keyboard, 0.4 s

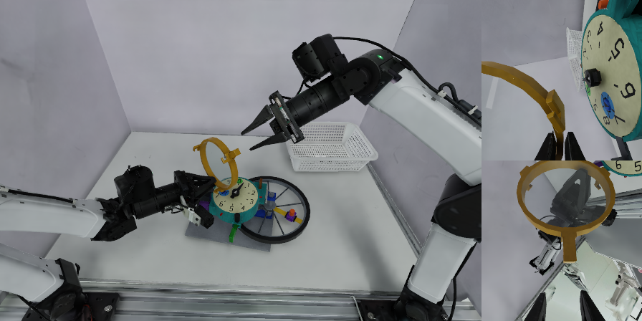R 28 273 378, -84 52 -16, 50 64 -58, 31. L -69 451 422, 85 9 52, -16 98 9, 6. Camera 666, 2 66 75, 100 -2 0

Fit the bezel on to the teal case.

L> d1 w1 x6
